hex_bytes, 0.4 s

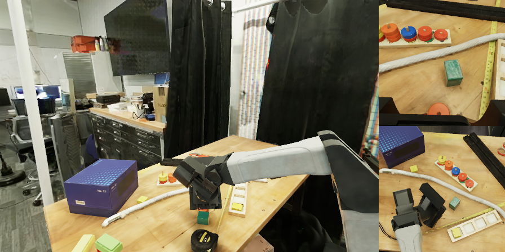R 37 422 533, 2 61 80, 100 -1 -1, 46. Camera 447, -1 25 97, 100 4 0

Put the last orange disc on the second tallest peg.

7F9800808800800800608
